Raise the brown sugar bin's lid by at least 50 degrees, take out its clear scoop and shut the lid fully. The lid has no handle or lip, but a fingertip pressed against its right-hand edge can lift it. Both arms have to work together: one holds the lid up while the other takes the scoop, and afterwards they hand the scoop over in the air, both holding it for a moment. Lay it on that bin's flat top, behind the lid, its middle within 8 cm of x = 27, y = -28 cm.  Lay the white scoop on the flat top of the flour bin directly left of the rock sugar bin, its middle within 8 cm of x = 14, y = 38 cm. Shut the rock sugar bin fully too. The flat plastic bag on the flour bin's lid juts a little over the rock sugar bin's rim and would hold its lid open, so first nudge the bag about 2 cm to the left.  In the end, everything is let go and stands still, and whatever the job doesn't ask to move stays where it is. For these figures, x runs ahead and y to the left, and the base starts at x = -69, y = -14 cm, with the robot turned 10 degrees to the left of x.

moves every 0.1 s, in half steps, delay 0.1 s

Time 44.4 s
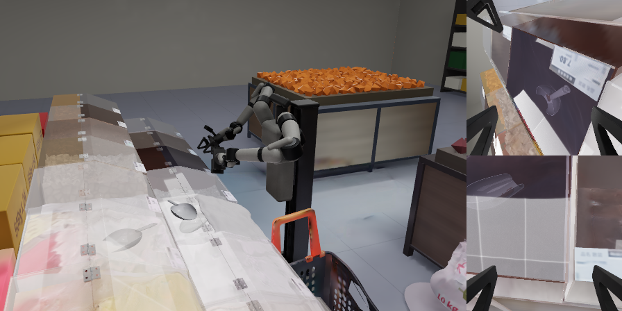C521 R454709807420542457455506589089e550630849 L476700736457548577501585447087e565653655

R481528482 L498506495
R489516485 L498506495
R496506494 L498506495
L500504496
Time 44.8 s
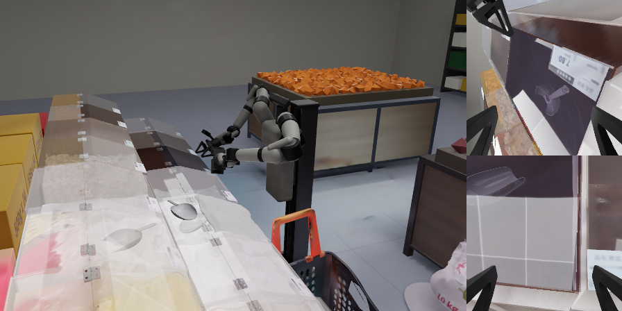C521 R452714804421543457455506589089e543632850 L476700736457549576501585447087e565653655

hold
hold
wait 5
R491498490
R481496482
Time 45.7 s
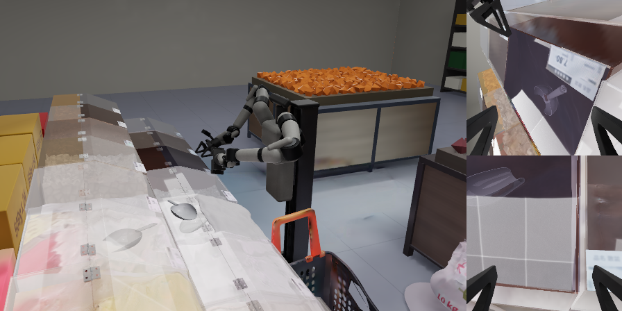C521 R451714805420542457456506589089e543632850 L475701735457549576502584446087e565653655

R484500481
R492508488
R497512497
R499510497
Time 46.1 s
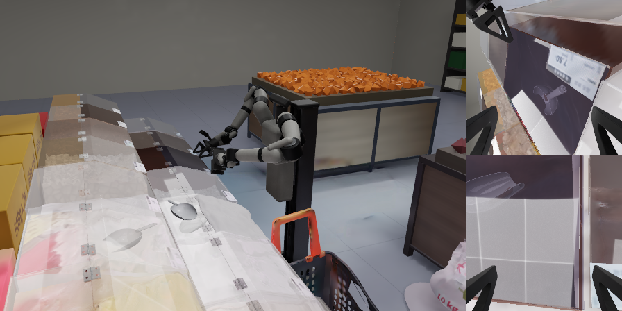C521 R448714803420542458456506589089e540634850 L475701735457549576502584446087e565653655

R502510494
R505512493
R508514495
R511516493
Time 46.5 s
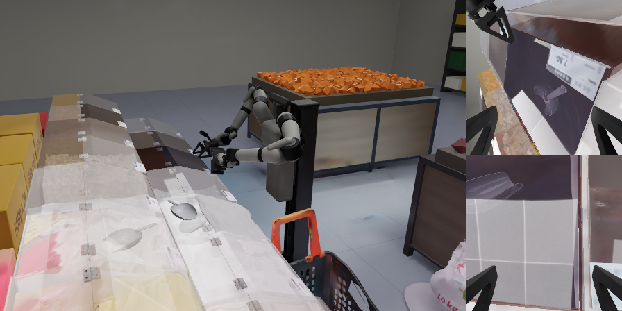C521 R448714803419541458457506590089e539634850 L475701735457549576502584446087e565653655

R511514493
R515514493
R518516492
R521516491
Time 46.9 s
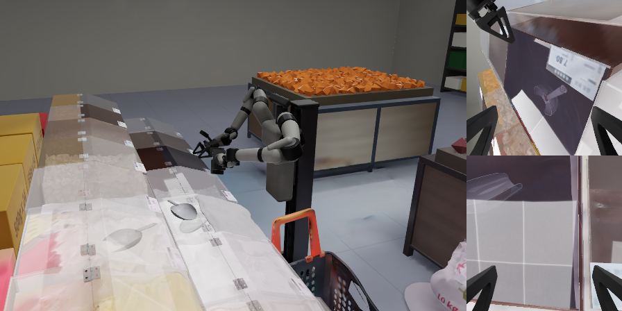C521 R448715803418540458457505590089e539634850 L475701735457549576502584446087e565653655

R521518491
R523518489500496496500
R523518489500496494500
R525518490500496494500
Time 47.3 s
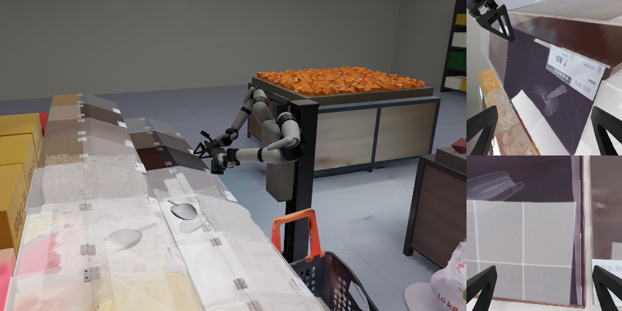C521 R449715802418540458456505590090e539635850 L475701735457549576502584446087e565653655

R524518488500496494500
R521516484500498494500
R518514485500498494500
R516512487
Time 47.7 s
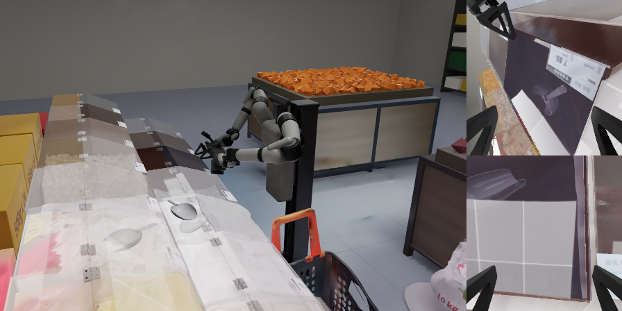C521 R451716802419541459457505590090e539635850 L475701735457549576502584446087e565653655

R511506489
R511506489
R511506489
R511506489
R511506489
R510504491
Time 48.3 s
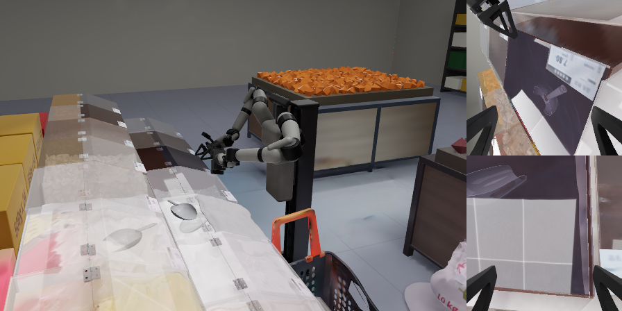C521 R451717801419541459457505590090e539635850 L475701735457549576502584446087e565653655

R508504490
R507504492
R507504492
R507504492
R507504492
R507504492
R507502492
R507504492
R507504492
R507502492
R507502488
R504502484
R504498484
R502494484
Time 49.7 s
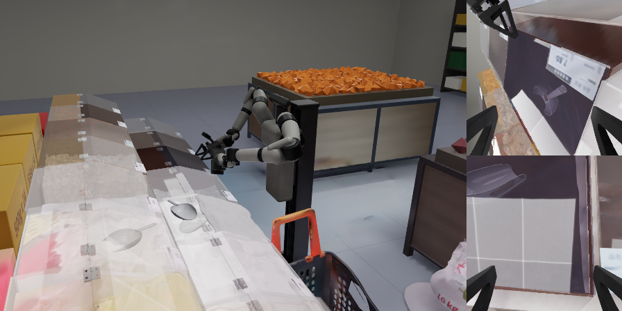C521 R451717801419542459457504590091e539635850 L475701735457549576502584446087e565653655

R504492484500496496500
R504488484500496496500
R506482485497496497500
R505482487497496497500
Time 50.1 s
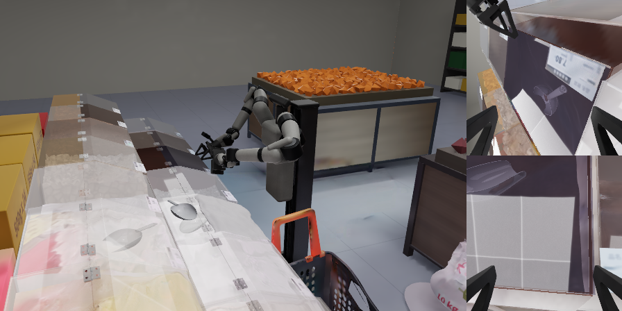C521 R452716801420544460457504590091e540634850 L475701735457549576502584446087e565653655

R506478485498496495500
R507476486498496493500
R507470486497496490500
R507466486497496490500
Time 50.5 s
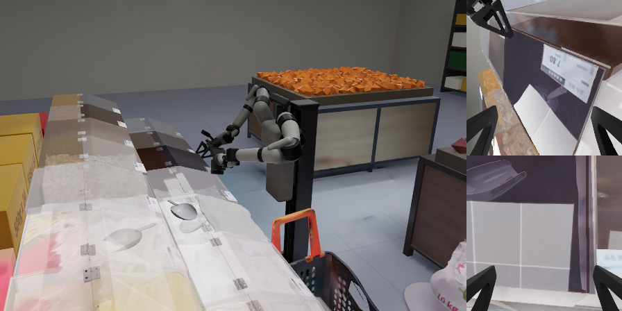C521 R453714802422548461458504590091e544632850 L475701735457549576502584446087e565653655

R509462486499496491500
R509460486499496491500e544496502
R507458486498496489500e542500503
R506458485498496489500
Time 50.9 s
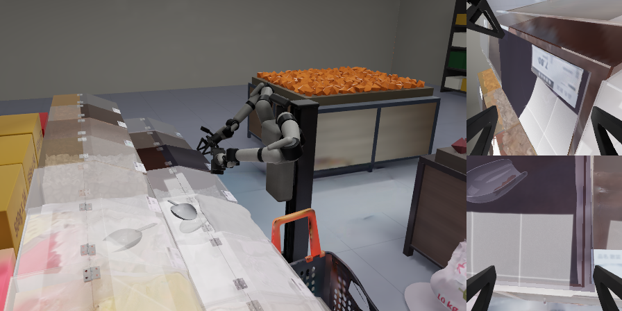C521 R454709802426555463458505591091e551630850 L475701735457549576502584446087e565653655

R500468483498496495500
R500478483496496500500
R498484482493496502500
R498484482493496502500
